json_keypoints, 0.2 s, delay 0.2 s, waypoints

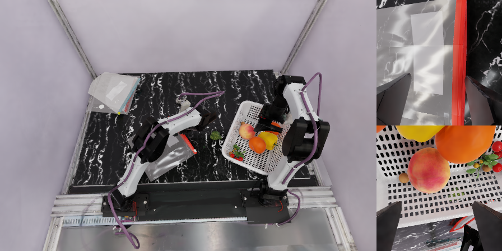R 305 -307 145, -16 8 -98, -88 45 18, 88. L 334 76 65, 49 57 -66, 49 -81 -33, 71. Camera -176 37 954, 51 -2 -86, -3 -100 0
{"right": {"points": [323.9, -316.9, 263.2, 352.4, -331.4, 135.6, 257.6, -283.3, 154.7]}, "left": {"points": [275.1, 7.7, 144.0, 356.3, 39.6, 49.9, 311.6, 112.9, 80.2]}}

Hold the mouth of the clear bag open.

{"right": {"points": [338.0, -296.9, 199.6, 365.6, -310.4, 71.6, 270.7, -262.8, 91.7]}, "left": {"points": [272.0, 12.1, 114.4, 348.2, 50.1, 18.7, 305.7, 120.6, 55.2]}}
